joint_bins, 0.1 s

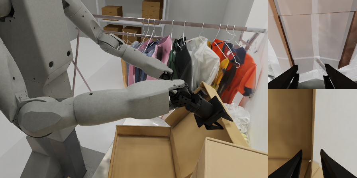R joints -37 -14 33 70 63 -9 41, 837 -62 388, 80 22 -56, 53 17 83, 40. L joints 21 31 -22 -49 -62 -14 58, 586 466 40, 11 5 -99, -97 21 -10, 44. Torso joints -65. Base. Camera 678 -579 830, -27 78 -56, 95 32 0

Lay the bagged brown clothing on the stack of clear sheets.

128 128 128 128 128 128 128 113 128 128 128 129 128 128 128 117 128 128 128 128
